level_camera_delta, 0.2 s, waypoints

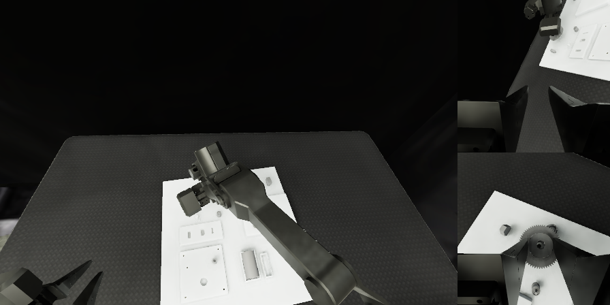R -44 536 288, -31 83 47, 83 0 55, 31. L -226 416 55, 14 45 88, 46 76 -46, 27. Camera 602, 2 79 62, 100 -3 0

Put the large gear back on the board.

R500490500501501501495 L500500500500500500499
